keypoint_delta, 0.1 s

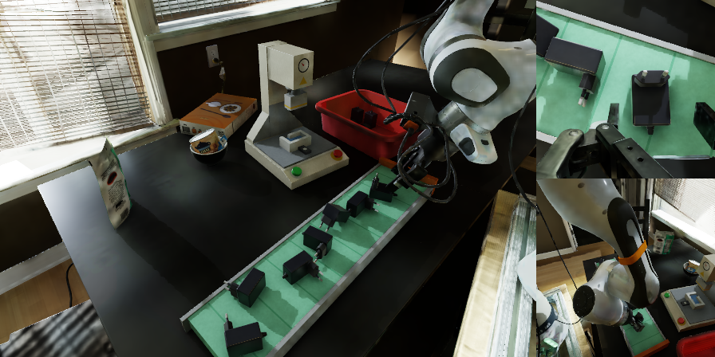R 277 442 586, -44 86 24, 45 -2 89, 69. Camera 535, -3 59 81, 100 4 0

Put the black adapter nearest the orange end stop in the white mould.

R486529508501500496499503497
